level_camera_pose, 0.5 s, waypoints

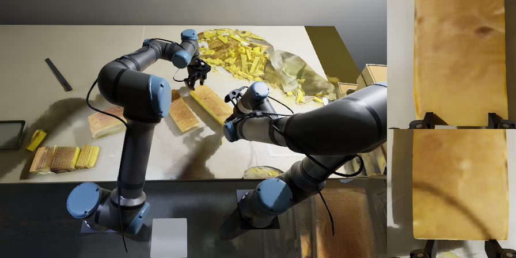R 213 949 614, -17 97 19, 78 1 63, 58. L 41 947 824, 16 97 -20, -77 0 -64, 58. Camera 988, 2 86 51, 100 -2 0
R553737404483597519578501563058 L510737456516597480423500436058

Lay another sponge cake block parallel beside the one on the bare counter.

R546737406485597521581500558058 L505738460515597479419500442058
